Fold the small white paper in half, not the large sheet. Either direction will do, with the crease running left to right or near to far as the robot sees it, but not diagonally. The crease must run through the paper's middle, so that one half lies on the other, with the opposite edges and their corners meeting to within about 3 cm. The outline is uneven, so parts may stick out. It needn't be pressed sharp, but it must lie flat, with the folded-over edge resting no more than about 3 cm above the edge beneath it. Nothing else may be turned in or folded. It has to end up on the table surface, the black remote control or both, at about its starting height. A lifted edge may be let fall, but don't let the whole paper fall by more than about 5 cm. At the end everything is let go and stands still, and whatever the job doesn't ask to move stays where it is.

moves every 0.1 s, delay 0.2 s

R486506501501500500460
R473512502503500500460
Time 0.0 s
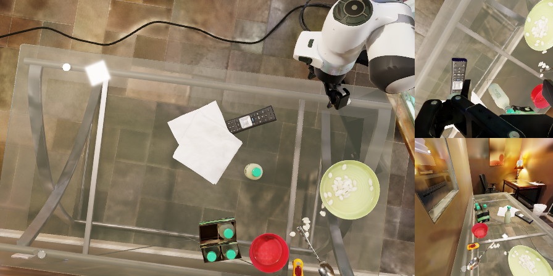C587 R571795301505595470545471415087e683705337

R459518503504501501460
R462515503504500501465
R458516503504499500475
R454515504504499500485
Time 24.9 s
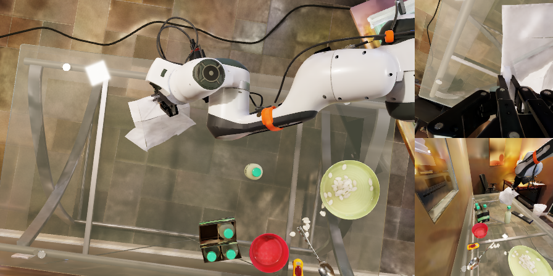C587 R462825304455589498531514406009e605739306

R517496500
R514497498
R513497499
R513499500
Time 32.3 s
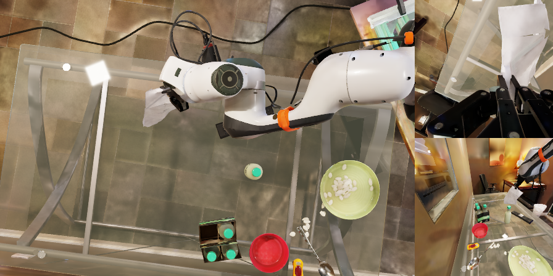C587 R469820308454588511530527408009e612731302

R514478511528503497491
R511479512528503498491
R508480511529502498491
R506481509529500498491
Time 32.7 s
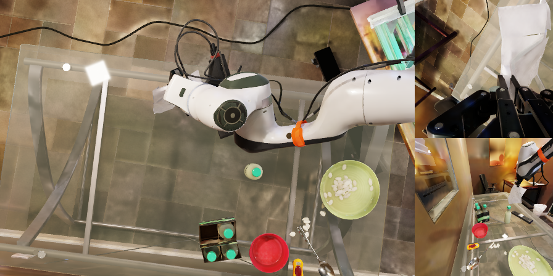C587 R475813309459585534529547417009e617730294

R502484505527496496491
R498488502525493494491
R495491500524490492491
R493493499523487490491
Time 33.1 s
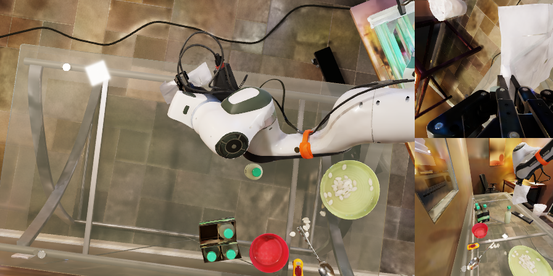C587 R480809312464576553533564431009e619731287

R493494498523485488491
R493494497522484487491
R493494496522483487491
R493494495522483486491
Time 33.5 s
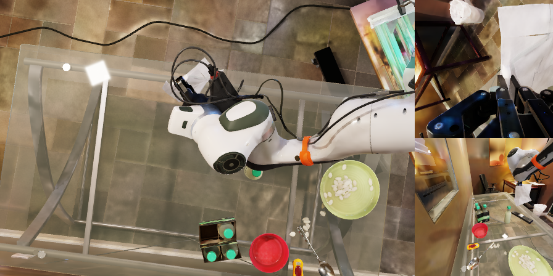C587 R481809312466569564547571448009e619735284

R494495494521483486491
R494495493521483486491
R494496492521483486491
R495496492521483486491
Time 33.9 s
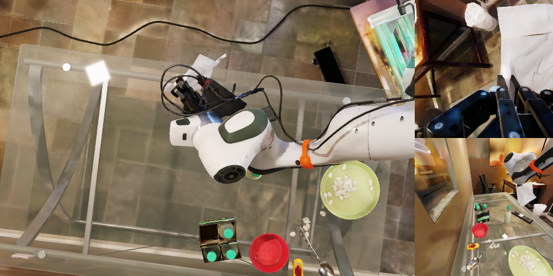C587 R481809312465562570564571469009e618737282

R495497491521483486491
R495497491521483486491
R496498491521483485491
R498498492520484485491
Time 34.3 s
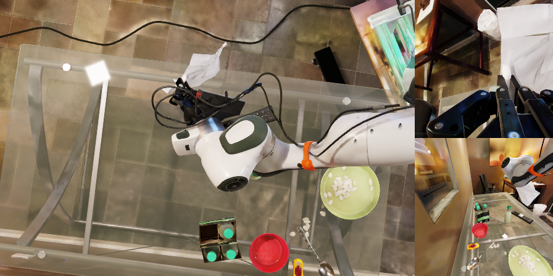C587 R481809311463554576576564492009e619739280

R499499493515488489491
R499499494510492494491
R499499495506494497491
R499498496504496498491
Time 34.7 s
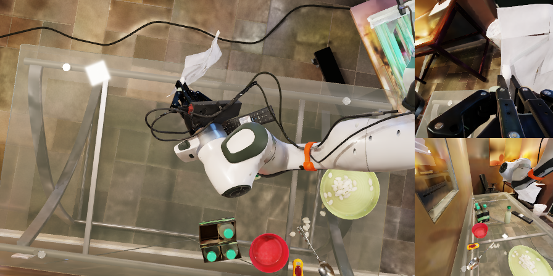C587 R480809310460547579584554511009e619740278

R499498496504496499491
R499498496503496499491
R499498496503497499491
R499499497
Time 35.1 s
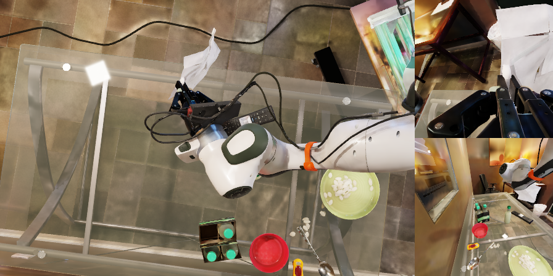C587 R480809310459545579584552514009e619740277

R498499498
R498500500
R498501501
R498501500
